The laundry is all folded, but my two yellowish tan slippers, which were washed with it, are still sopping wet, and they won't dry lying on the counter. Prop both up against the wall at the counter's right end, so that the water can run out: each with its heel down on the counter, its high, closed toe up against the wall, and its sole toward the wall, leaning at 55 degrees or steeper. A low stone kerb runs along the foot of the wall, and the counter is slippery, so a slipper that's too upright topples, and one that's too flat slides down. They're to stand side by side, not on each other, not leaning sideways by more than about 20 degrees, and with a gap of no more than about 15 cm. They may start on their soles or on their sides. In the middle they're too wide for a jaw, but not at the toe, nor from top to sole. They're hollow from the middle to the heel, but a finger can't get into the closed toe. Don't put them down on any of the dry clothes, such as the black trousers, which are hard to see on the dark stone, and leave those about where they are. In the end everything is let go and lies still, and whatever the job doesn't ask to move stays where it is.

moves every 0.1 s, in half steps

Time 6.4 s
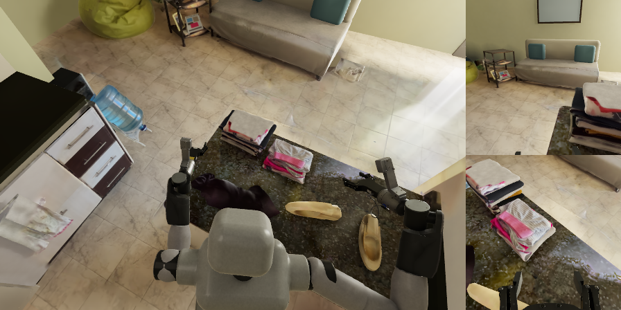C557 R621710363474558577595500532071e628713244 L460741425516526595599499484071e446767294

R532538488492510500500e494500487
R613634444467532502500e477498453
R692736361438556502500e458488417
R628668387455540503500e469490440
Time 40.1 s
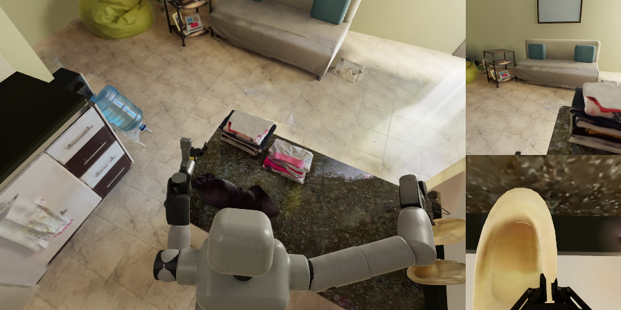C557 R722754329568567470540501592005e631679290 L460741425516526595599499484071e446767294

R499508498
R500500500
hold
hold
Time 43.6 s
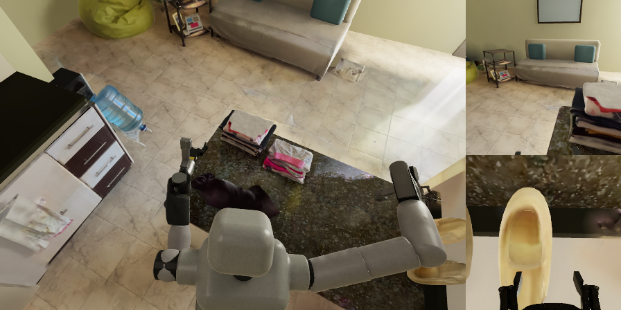C557 R706739336568567470540501592070e628669287 L460741425516526595599499484071e446767294

hold
hold
hold
hold
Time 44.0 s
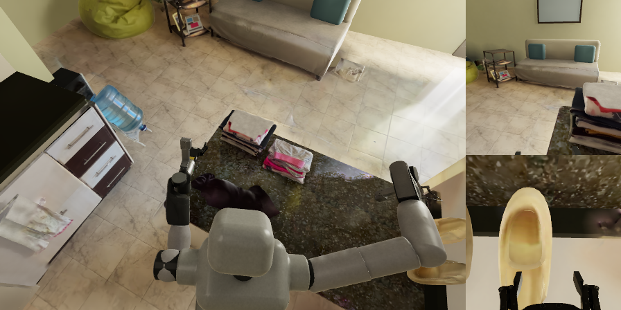C557 R706739336568567470540501592070e628669287 L460741425516526595599499484071e446767294

done
